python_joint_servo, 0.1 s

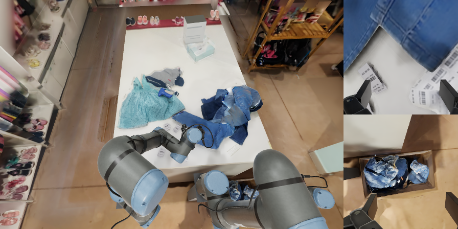R joints -175 -99 -135 -31 102 -81, -42 -660 14, 22 -7 -97, -9 -100 5, 87. L joints -132 -101 -132 -22 108 39, 321 -115 46, 38 8 -92, -91 -17 -39, 87. Camera -100 -7 1069, 50 -3 -86, -7 -100 0
right.servo_j([-3.061, -1.730, -2.357, -0.539, 1.786, -1.412])
right.gripper.move(0.087)
left.servo_j([-2.304, -1.762, -2.309, -0.389, 1.889, 0.686])
left.gripper.move(0.087)

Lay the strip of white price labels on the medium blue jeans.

left.servo_j([-2.311, -1.742, -2.351, -0.352, 1.899, 0.688])
